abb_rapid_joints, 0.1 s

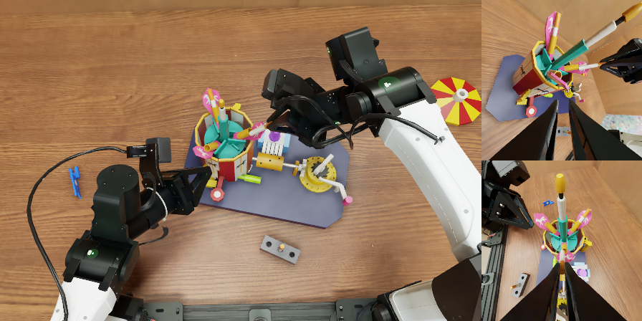R joints 19 94 84 -56 -40 -49, 323 -26 237, 10 71 -70, 98 -20 -6, 8. L joints -14 46 26 -10 30 -36, 251 101 191, 61 -66 -44, -21 -67 71, 17. Camera 30 36 886, 33 -1 -94, -2 -100 0
T_ROB_R: MoveAbsJ [18.7,93.5,84.4,-55.9,-39.6,-49.2], vmax, fine, tool0;
T_ROB_R: g_MoveTo 8.0;
T_ROB_L: MoveAbsJ [-14.1,45.8,26.0,-10.1,29.6,-36.4], vmax, fine, tool0;
T_ROB_L: g_MoveTo 16.5;

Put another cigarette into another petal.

T_ROB_R: MoveAbsJ [18.6,93.6,84.7,-55.4,-39.3,-50.2], vmax, fine, tool0;
T_ROB_R: g_MoveTo 0.0;
T_ROB_L: g_MoveTo 16.3;
